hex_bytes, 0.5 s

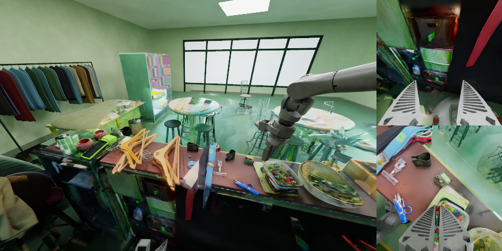R 413 479 543, 0 98 17, 88 -8 47, 9. L -178 828 319, 0 65 76, 100 1 -1, 119. Base. Camera 597, 0 46 89, 100 0 0

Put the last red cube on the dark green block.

CF78F992B6AD978B1DFFF80080080080080080001F800800800
